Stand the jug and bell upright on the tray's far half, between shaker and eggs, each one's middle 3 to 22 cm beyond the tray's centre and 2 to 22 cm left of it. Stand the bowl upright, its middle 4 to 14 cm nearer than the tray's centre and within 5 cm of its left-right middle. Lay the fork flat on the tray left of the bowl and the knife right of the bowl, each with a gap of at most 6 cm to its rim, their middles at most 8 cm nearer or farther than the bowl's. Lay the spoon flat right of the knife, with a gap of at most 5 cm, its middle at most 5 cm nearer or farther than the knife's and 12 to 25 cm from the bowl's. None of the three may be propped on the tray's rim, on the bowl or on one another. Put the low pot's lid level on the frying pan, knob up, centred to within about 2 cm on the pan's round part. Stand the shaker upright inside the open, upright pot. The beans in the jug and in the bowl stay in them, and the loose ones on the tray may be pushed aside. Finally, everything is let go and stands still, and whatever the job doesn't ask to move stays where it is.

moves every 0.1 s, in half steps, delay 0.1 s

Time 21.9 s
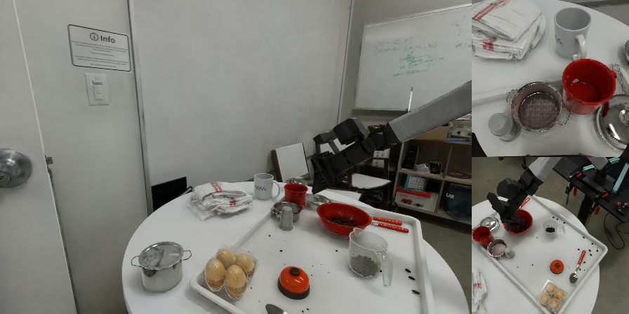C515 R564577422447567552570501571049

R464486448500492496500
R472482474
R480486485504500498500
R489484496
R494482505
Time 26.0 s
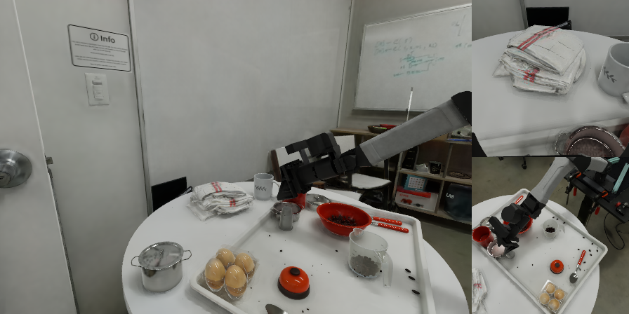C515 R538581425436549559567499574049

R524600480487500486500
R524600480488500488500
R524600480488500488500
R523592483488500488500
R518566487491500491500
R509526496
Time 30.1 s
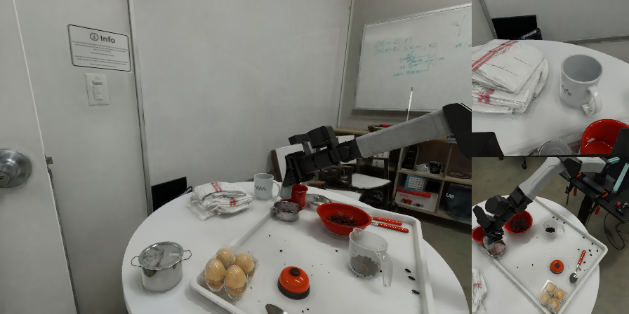C515 R546579444443549566576500565035

R505616469487494486490
R503606470487494486490
R503596470488494488490
R502590472490494487490
R502588472490494489490
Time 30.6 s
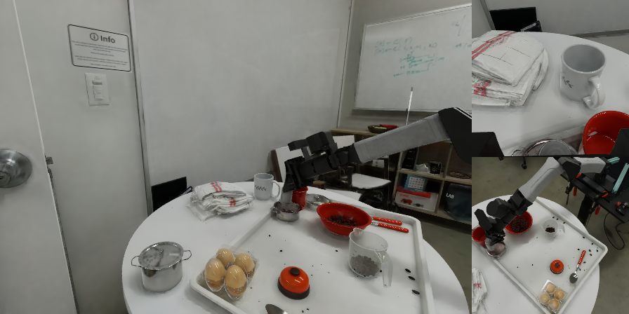C515 R546582443444550566576500565035

R502588472490494489490
R504588471490494487490
R506584471488494488490
R505564478491496491490
R506532488496498495490
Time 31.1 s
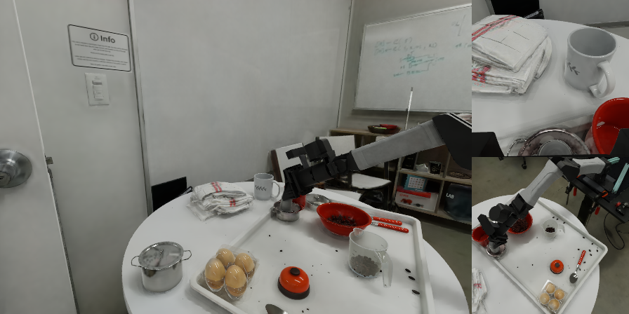C515 R546593440444555562574499567035

R504504498
R502490504
R502490504
R502490504
R502490504
R501492502
R501492502
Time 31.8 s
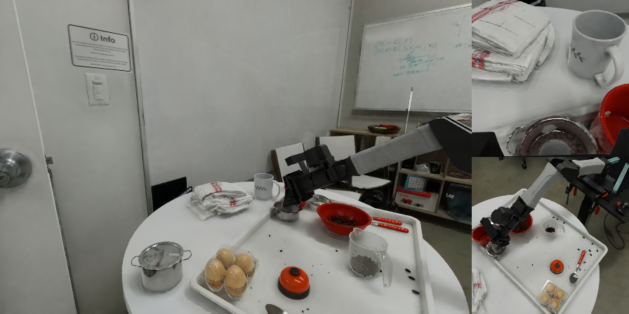C515 R546594439444556562574499567035

R501492502
R501492502
R501492502
R501492502500500500515
R501492502500500500515
R501492502500500500513
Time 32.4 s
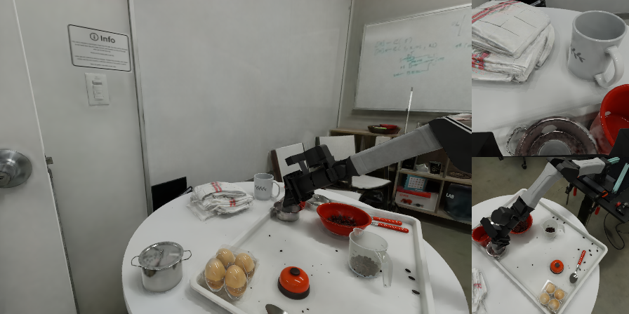C515 R546595439445557561574499567052

R498486505
R491442513506500508500
R484400518512500512500
R474336528520500519500
R464280537528500526500
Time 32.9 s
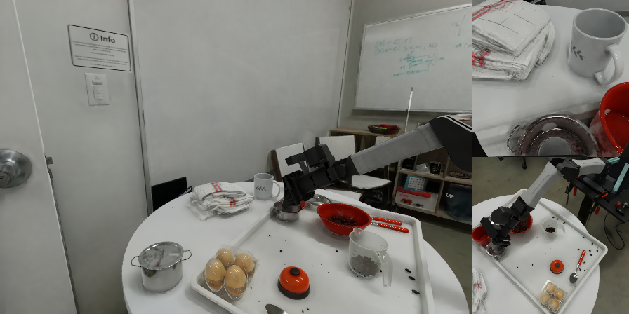C515 R546590439444555562574499568049

R471294505520498519500
R480324472509496509500
R481388418497490499524
R475446377489486492524
R470512339476480478512
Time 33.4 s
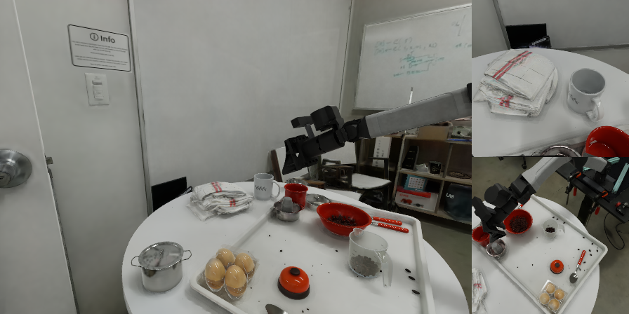C515 R544561432440551562571499570076

R472550325469478468500
R473552327468480464500
R476534334470482465500
R480518337474484468500
R477506340477484471500
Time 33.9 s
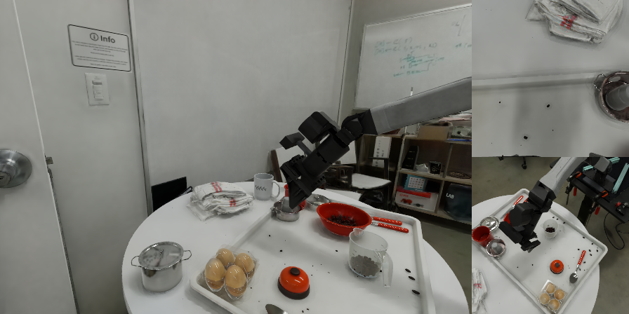C515 R543576392454583532557500582073

R480508352483488473500
R488518364485492474500
R490534396491496480500
R492544426492500484500
R491548458497504488500
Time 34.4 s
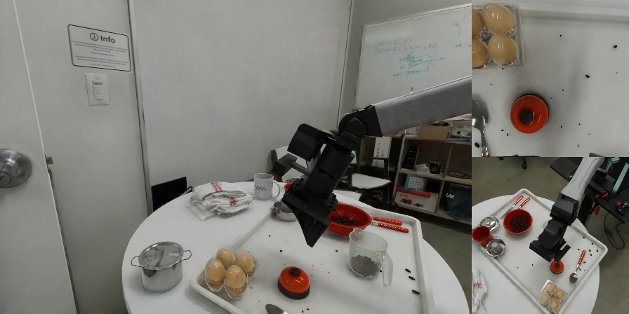C515 R543578362468593516548501588073

R493556472497506488500
R491548486499506494500
R491534495500504496500
R491524500
R491524500
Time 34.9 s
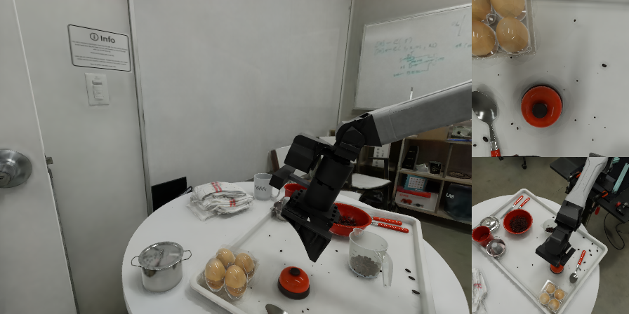C515 R543582359472595514549502587073

R492524502
R492524502
R491520500
R491510500
R491500500
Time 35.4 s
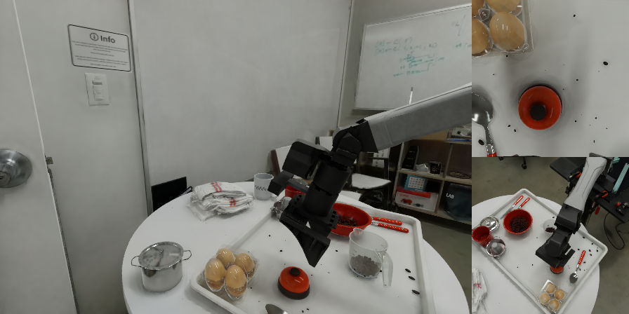C515 R543586359474595514550500587073

R492494502
R496496502
hold
hold
R473488499510500517500
R450476497518502533500
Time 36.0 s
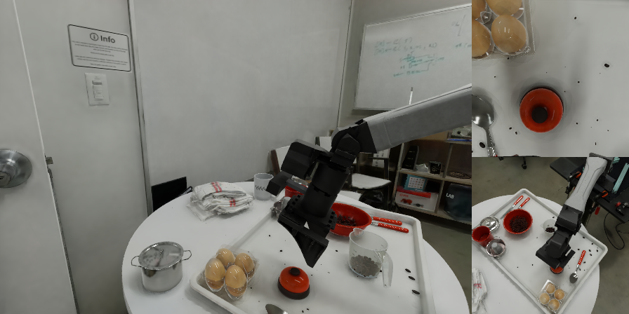C515 R540585360469593517550501587073

R463530491517502527500
R481572487512500516500
R496578495507502506500
R512580501502502495500
R527580505497502488500
